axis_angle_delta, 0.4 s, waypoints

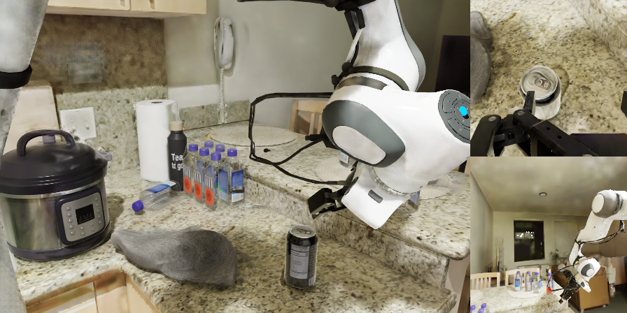R 584 -136 178, 53 50 -69, 65 -76 -5, 88. Camera -83 -279 495, 84 46 -29, 48 -88 0

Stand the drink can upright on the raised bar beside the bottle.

position: -4.8 2.3 -1.8; rotation: -0.95 -0.31 -0.06 3.2; gripper: 8.8
